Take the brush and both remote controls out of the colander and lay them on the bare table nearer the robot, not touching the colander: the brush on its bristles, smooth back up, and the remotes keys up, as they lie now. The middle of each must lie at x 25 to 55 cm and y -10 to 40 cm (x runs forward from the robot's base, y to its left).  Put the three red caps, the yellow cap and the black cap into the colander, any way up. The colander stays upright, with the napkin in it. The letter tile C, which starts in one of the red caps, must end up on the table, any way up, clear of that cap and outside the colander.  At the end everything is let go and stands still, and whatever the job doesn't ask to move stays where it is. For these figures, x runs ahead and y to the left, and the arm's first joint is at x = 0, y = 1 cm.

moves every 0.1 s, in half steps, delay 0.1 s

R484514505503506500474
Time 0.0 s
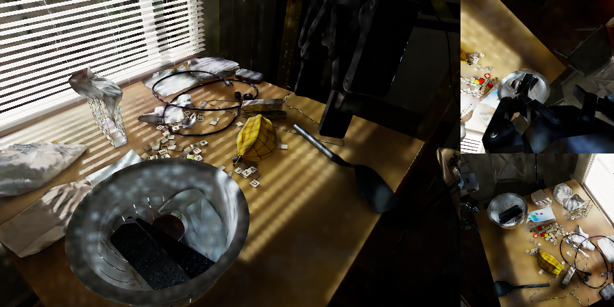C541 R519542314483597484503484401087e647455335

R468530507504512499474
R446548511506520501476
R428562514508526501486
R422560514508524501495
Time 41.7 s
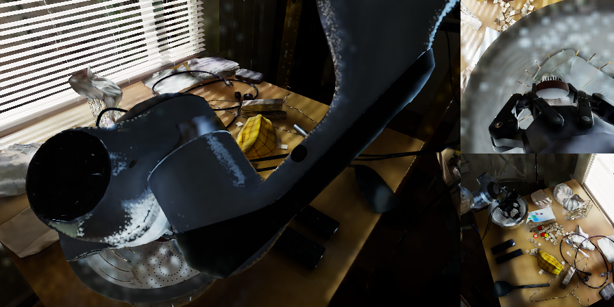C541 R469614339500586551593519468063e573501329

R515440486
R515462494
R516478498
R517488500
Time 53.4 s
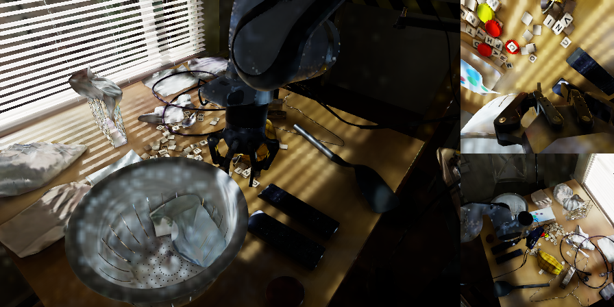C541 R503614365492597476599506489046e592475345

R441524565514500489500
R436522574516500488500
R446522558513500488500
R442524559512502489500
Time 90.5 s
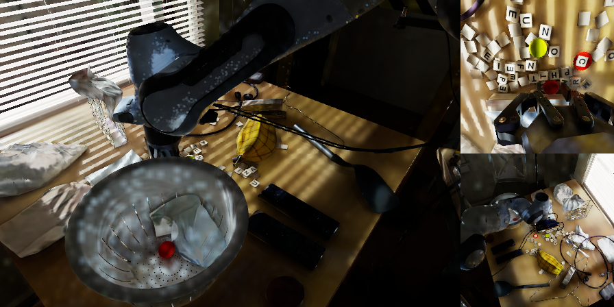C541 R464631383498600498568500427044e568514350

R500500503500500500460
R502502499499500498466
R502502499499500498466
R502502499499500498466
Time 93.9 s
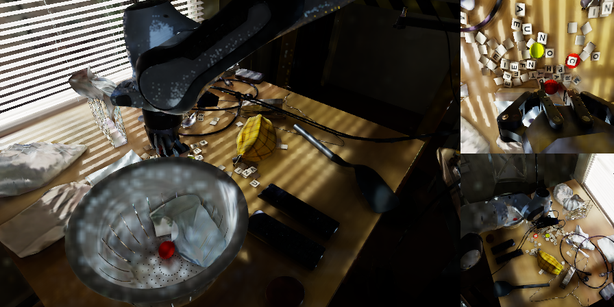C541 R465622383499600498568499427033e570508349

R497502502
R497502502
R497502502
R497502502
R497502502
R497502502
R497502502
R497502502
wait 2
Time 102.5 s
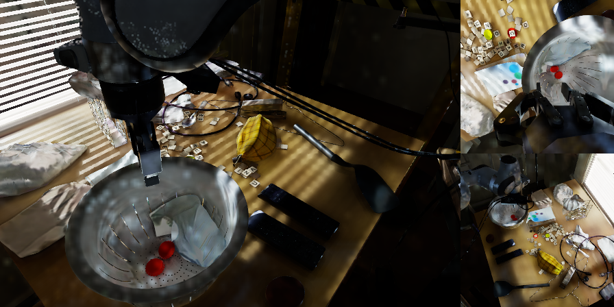C541 R467586346498600498540499408047e582485334

R522488569505502494500
R519494568504502495500
R518496574504502495500
R518498590504504495500
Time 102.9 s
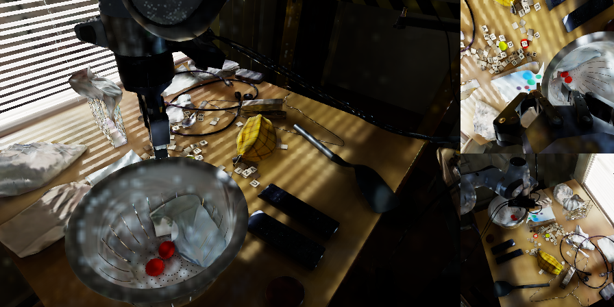C541 R469585358498600499536499407047e583483338

R516498574504502495500
R514508575502504496500
R512518576502504496500
R510526583502504496500
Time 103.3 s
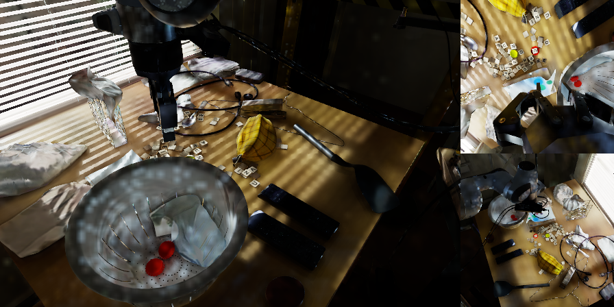C541 R471585370499600499533500406047e583484342

R507526565
R501538564503502498500
R496548564502502499500
R492558572503502500500
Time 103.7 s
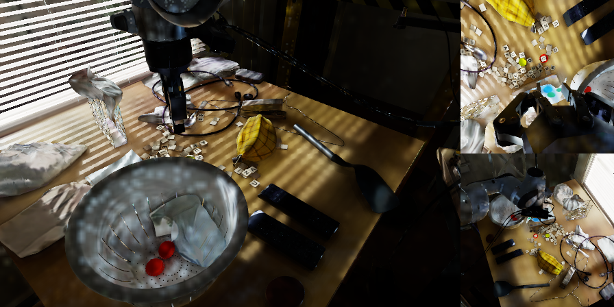C541 R474589380500600499530499405047e582485345

R488548557
R485556556
R483562553
R482574556
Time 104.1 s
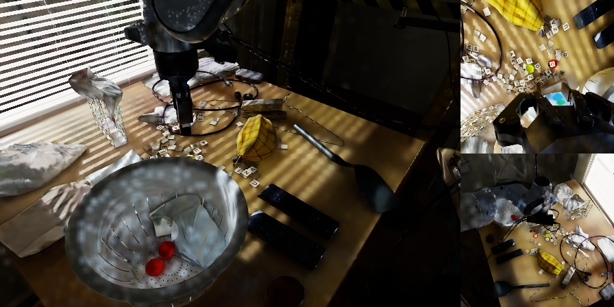C541 R476596388501600500528500404047e580488348

R481560544
R480562540
R478558534
R477556530
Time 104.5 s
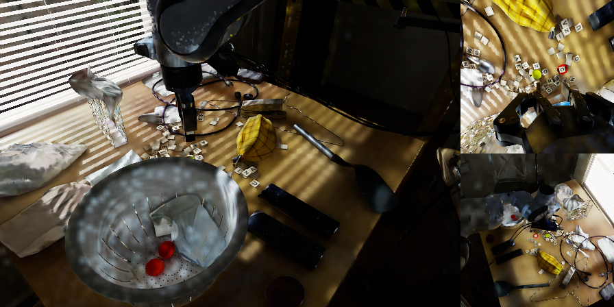C541 R476606394501600500528500404047e578493351

R477550525
R477544523
R476536518
R476532515
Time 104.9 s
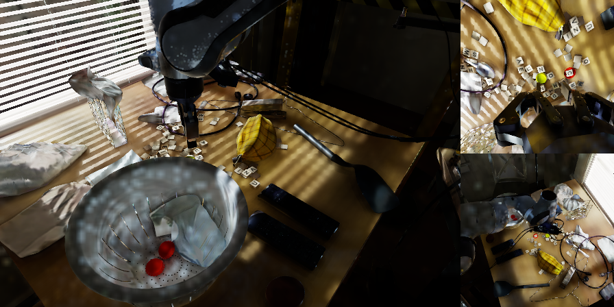C541 R477613398501600500528500404047e575497353

R478528514
R478526514
R478520511
R478520511
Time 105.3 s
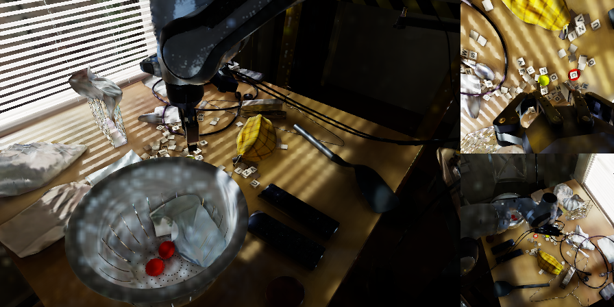C541 R476616399501600501528500404047e574499354

R478520511
R480518510
R480516507
R480512507
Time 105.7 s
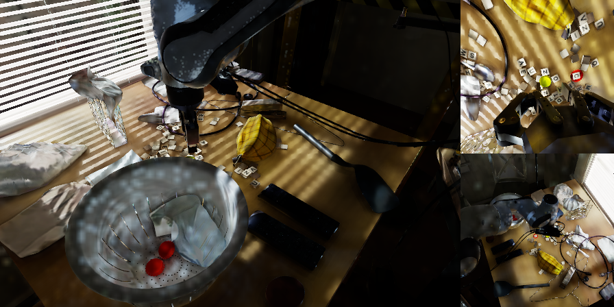C541 R476618400501600501528500404047e574501354

R479508506
R479506506
R481506504
R484506505
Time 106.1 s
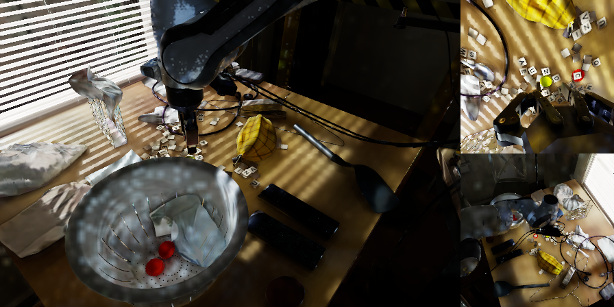C541 R475618400500600501528501404047e573502354

R490506503
R494504502
hold
hold
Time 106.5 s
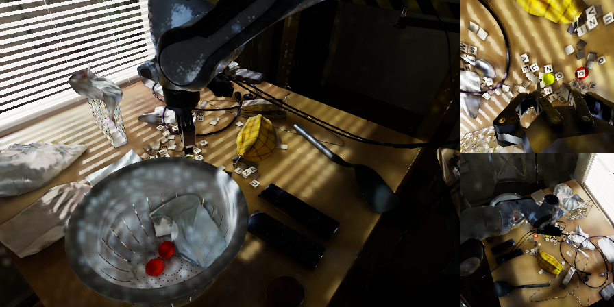C541 R473620401500600501529501404047e573504355

R503496498
R506496498
R506496498
R506496498
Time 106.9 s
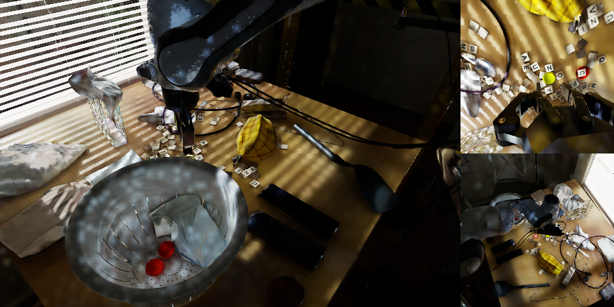C541 R473620401499600501529501404047e573504355

R506496498
R503496498
R503496498
R503496498
R503512498
R504528499497502500500
R506542498
R504556499
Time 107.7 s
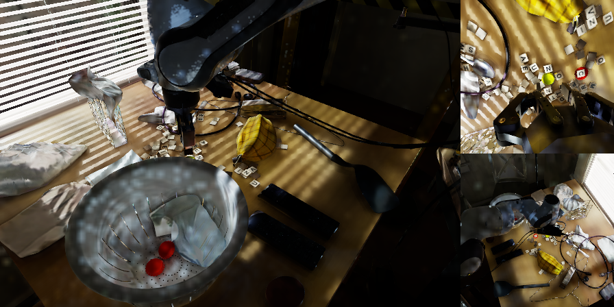C541 R474620400500600500529500404047e572504355

R503558500
R497556502
R491546504
R486536505
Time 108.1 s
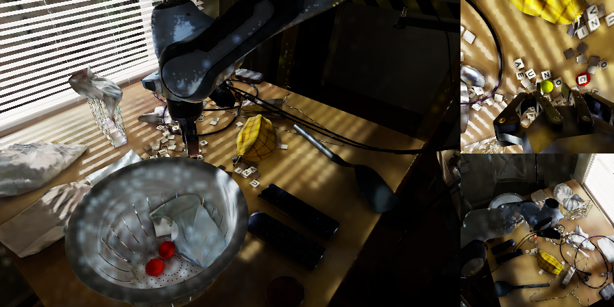C541 R476627399502600498528498404047e572507356

R485526506
R483518508
R483514508
R484512509
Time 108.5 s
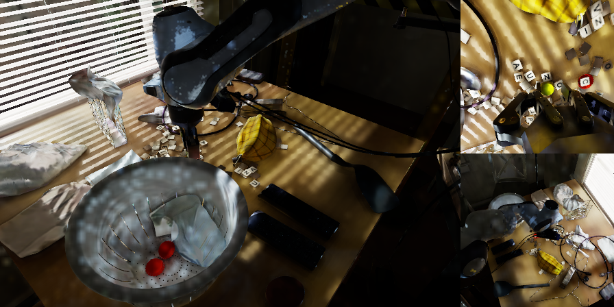C541 R476629399502600498528498404047e571508356

R486512508
R486514508
R489514506502498503460
R492510503501500502460
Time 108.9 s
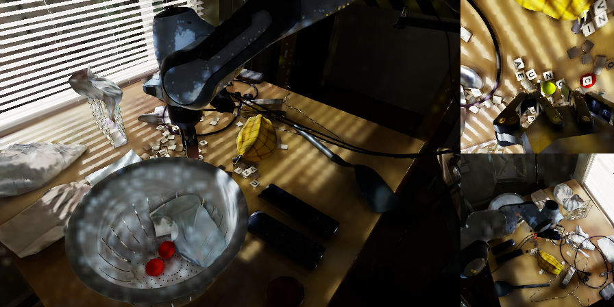C541 R475630400501600499528499404046e571509356

R494506502501500502460
R496500501501500502464
R500500500500500500466
R502500499500500500466
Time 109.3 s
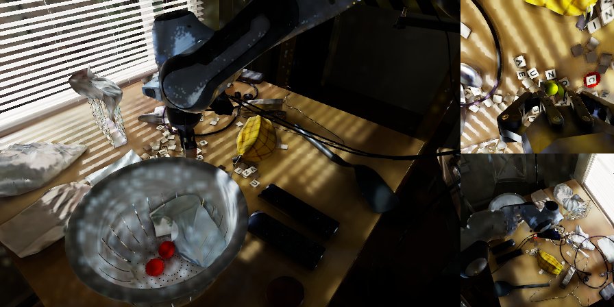C541 R474631400500600499529499404033e571510356

R502500499500500500466
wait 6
R502484499
R502468499
R503448500
R504432499
R509438498
R515454496
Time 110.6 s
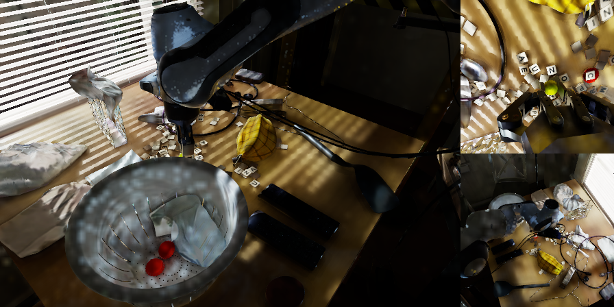C541 R472627401498600500529500404033e571509356

R522472496500500493490
R525484496500500493490
R525486496500500493490
R525486496500500493490
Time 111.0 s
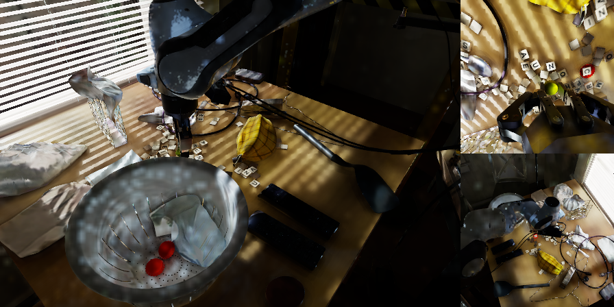C541 R471624401498600499529500404033e572507356

R522486499501500494490
R517486500
R511490502
R507494500
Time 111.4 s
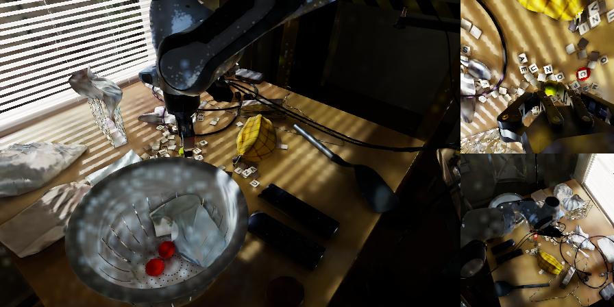C541 R474622400500600499529499404033e572505356

hold
hold
R497504500
R496504501
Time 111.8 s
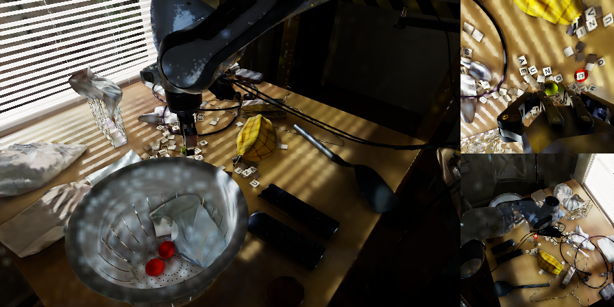C541 R475622400501600499529499404033e573504356

R494502502
R495502504
R495502504
R495502504
R494504502
R494504502
R493484490
R491466479500502500490
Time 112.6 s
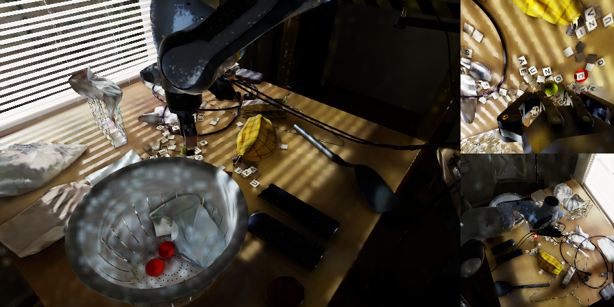C541 R475622400501600499529499404033e573504355

R492430456500506500490
R494396439500506500490
R501370422499508498490
R508358411498510497490
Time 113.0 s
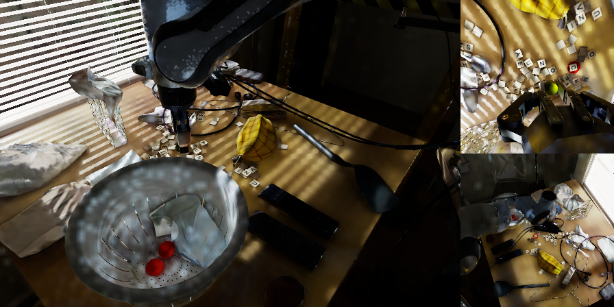C541 R471614395499600501527501404033e574500353

R518360401498512497490
R521368396498512497490
R526386385498512497490
R526402375498514497490
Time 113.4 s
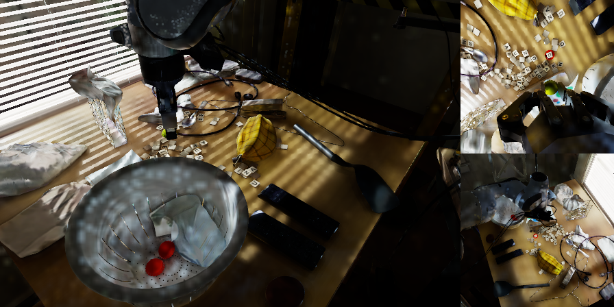C541 R469593381499600500521501402033e579490346

R527436379498514497490
R527464389499514496490
R527486399499512496490
R525496431499508496490
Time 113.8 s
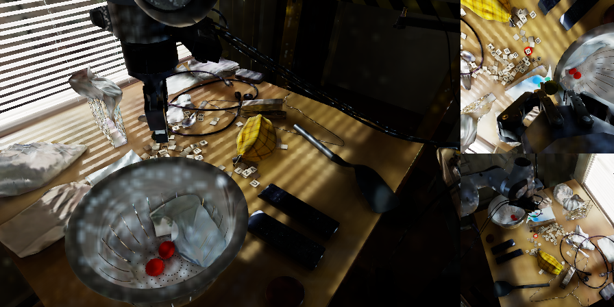C541 R470583362499600500514500401033e584483339

R522508433498508497490
R521516431499508498490
R518524421499508498490
R514518432
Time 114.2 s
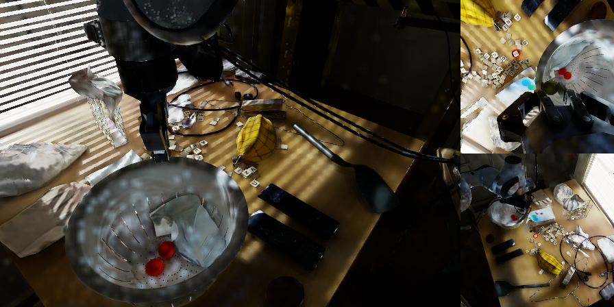C541 R472585351501600500510500400031e585482335

R512528430498502501470
R511538432500500503479
R510550427500500503488
R508542441500500503494
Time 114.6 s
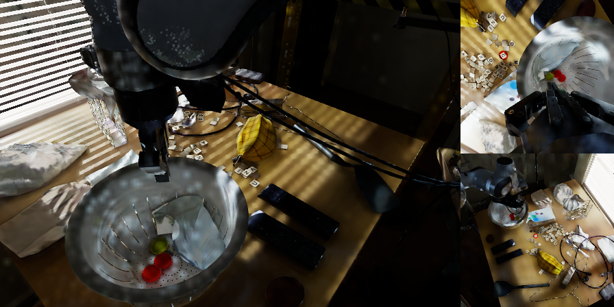C541 R473589341501600500508500400003e585482332

R500500500500500500500
R500500500
R497494510
R500496500
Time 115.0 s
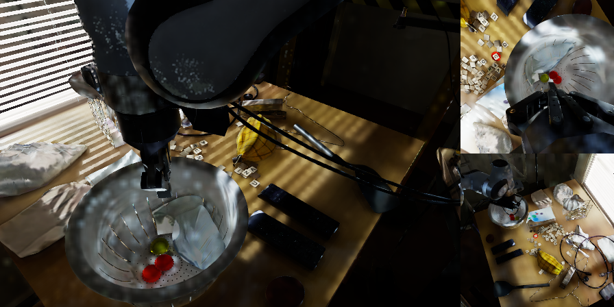C541 R474592337501600501508501400000e585482330

R500496497
R500496497
R496504498498506501540
R494514499500514503540
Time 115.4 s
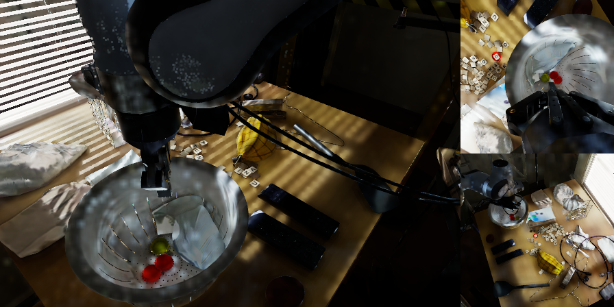C541 R474592337501600501507501400001e585482330

R489530498500528507540
R484546499503536510532
R482560496504544512523
R484564495504548512515
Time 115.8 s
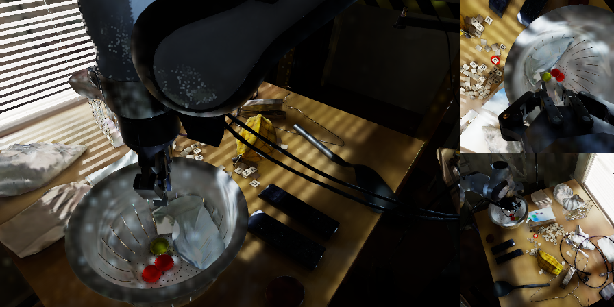C541 R473595337498600501494501400033e584483330

R483564490502550513506
R484562489502550513500
R483560488501552514500
R485558486501552514500
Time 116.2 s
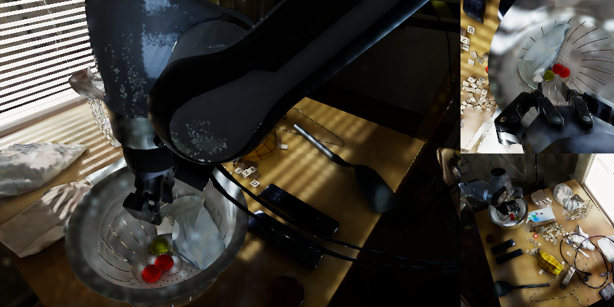C541 R471603336493600505469503405043e582486326

R486554488502552513500
R487550490502550513500
R490538493500536510500
R490534493499528508500
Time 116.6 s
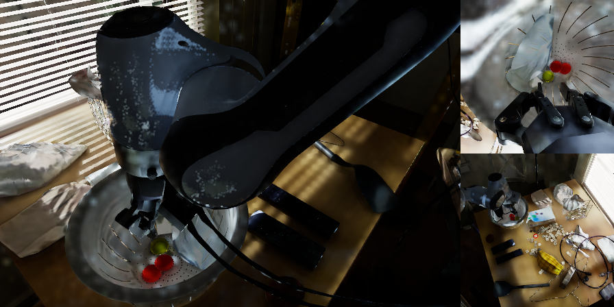C541 R469610335489599510446502416043e580489322

R490530497499522506500
R490526500499520506500
R490524497499516506500
R488524497499512506500
